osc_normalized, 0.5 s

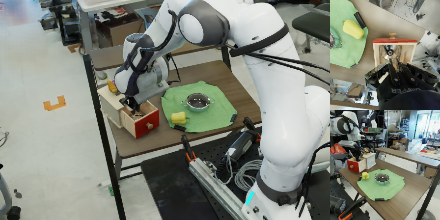R 547 272 82, 9 4 -100, -36 93 1, 19. Camera -466 493 1044, 69 -23 -68, -32 -95 0

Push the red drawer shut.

[-0.340, -0.130, 0.082, 0.057, -0.135, -0.002, 0.80]
